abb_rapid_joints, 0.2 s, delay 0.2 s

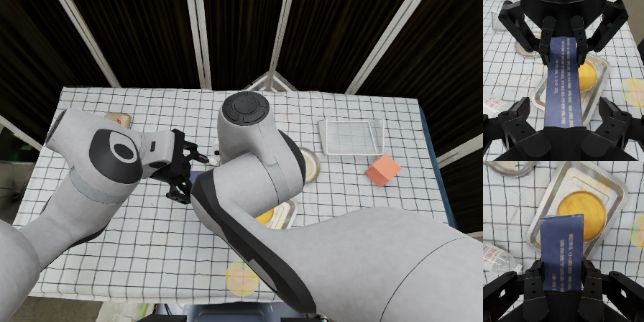R joints 26 2 4 -132 0 134 74, 444 9 192, -1 0 -100, -100 -3 1, 40. L joints -19 -7 15 -145 -54 128 78, 440 96 211, 2 -66 -75, -100 -3 0, 85. Camera 226 23 843, 39 -3 -92, 3 -100 4
T_ROB_R: MoveAbsJ [26.3,2.2,3.8,-131.8,-0.1,133.8,73.9], vmax, fine, tool0;
T_ROB_R: g_MoveTo 40.2;
T_ROB_L: MoveAbsJ [-19.2,-6.6,15.2,-144.7,-54.1,128.1,78.1], vmax, fine, tool0;
T_ROB_L: g_MoveTo 85.0;

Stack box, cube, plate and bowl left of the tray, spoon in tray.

T_ROB_R: MoveAbsJ [26.3,2.1,3.8,-131.9,-0.1,133.8,73.9], vmax, fine, tool0;
T_ROB_R: g_MoveTo 0.1;
T_ROB_L: MoveAbsJ [-20.6,-2.2,13.8,-143.7,-57.0,131.5,79.9], vmax, fine, tool0;
